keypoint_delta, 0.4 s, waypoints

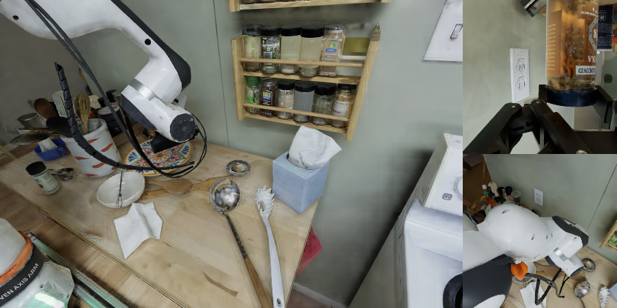R -317 323 738, -55 21 81, -83 -2 -55, 52. Camera 525, -5 59 81, 100 8 0

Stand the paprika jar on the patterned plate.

R469543529464498477531502520
